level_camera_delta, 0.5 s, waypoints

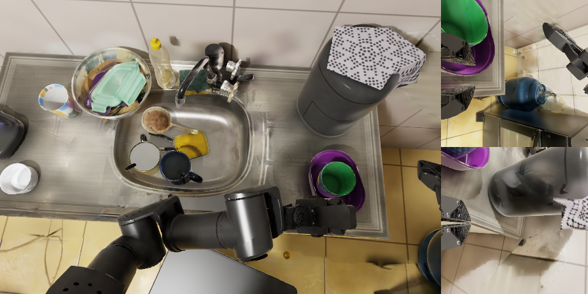R 523 816 205, -20 56 80, 97 0 25, 0. L 318 846 76, 78 62 6, 0 10 -100, 31. Camera 969, 0 96 30, 100 0 0

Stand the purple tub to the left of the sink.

R500500500 L524538503501498501500
